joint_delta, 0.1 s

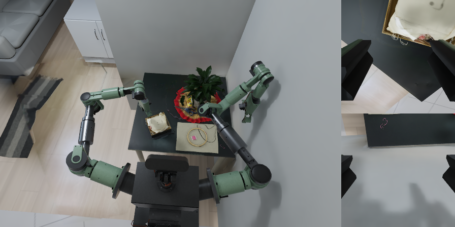R joints 0 107 -43 99 -93 -143 24, 403 -426 375, -1 0 -100, 100 -3 -1, 75. L joints 1 66 -17 -89 -90 94 -31, 491 195 183, 2 -2 -100, -74 -67 1, 53. Camera -193 -21 1360, 51 3 -86, 7 -100 1

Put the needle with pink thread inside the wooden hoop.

L498453477472484539505501
